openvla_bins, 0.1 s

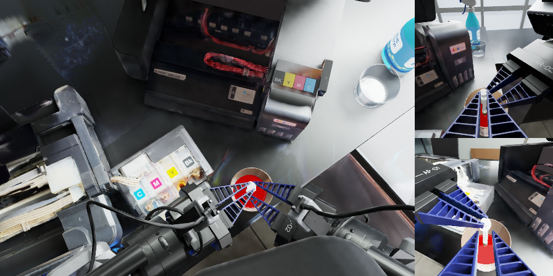R 83 93 859, -80 -44 41, 54 -82 17, 23. L 70 88 833, 81 -49 31, 55 82 -17, 12. Camera 929, 0 -20 -98

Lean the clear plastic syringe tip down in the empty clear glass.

128 128 128 128 128 128 54 128 128 128 128 128 128 0
